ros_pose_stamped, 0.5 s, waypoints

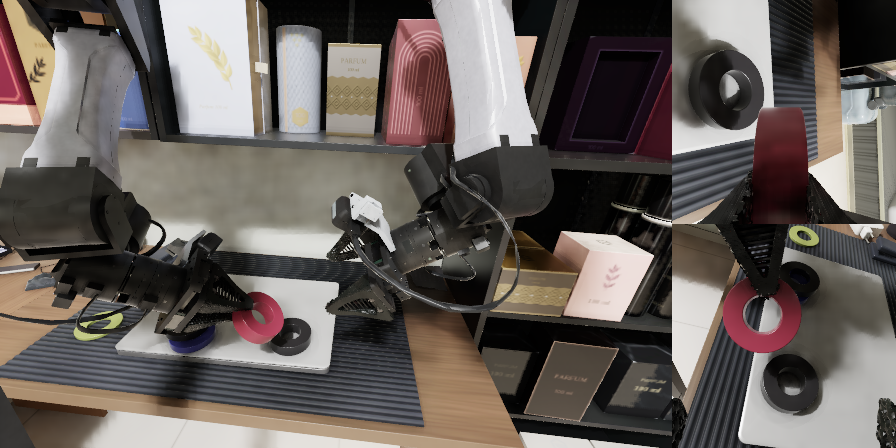R 256 33 178, 4 84 -54, 97 10 24, 94. L 237 163 131, 42 -73 -54, -5 -62 78, 22. Camera -81 11 398, 92 7 -38, 9 -100 4
right_pose: {position: {x: 0.2558, y: 0.0332, z: 0.1780}, orientation: {x: -0.543, y: -0.690, z: -0.391, w: 0.277}}
right_gripper: {position: 0.0940}
left_pose: {position: {x: 0.2370, y: 0.1634, z: 0.1306}, orientation: {x: 0.876, y: 0.071, z: 0.204, w: 0.431}}
left_gripper: {position: 0.0217}

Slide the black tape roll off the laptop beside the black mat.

right_pose: {position: {x: 0.2394, y: 0.0483, z: 0.1619}, orientation: {x: -0.539, y: -0.689, z: -0.375, w: 0.307}}
left_pose: {position: {x: 0.2275, y: 0.1415, z: 0.1333}, orientation: {x: 0.854, y: 0.059, z: 0.187, w: 0.483}}
left_gripper: {position: 0.0117}
